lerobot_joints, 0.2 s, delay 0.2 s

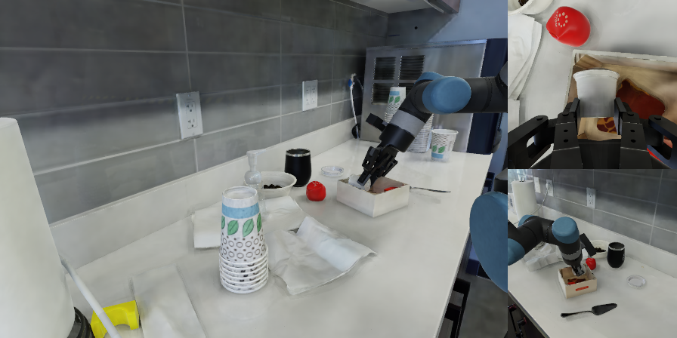R joints -229 -74 119 -128 -60 -49, 500 -181 72, 30 42 -86, 3 -90 -43, 32. Camera 80 529 368, 75 -58 -31, -62 -78 -4
{"j1.pos": -228.9, "j2.pos": -73.7, "j3.pos": 119.1, "j4.pos": -127.8, "j5.pos": -59.8, "j6.pos": -48.7, "grip.pos": 37}

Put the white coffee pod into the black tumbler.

{"j1.pos": -229.2, "j2.pos": -76.4, "j3.pos": 117.6, "j4.pos": -123.9, "j5.pos": -59.9, "j6.pos": -48.9, "grip.pos": 0}
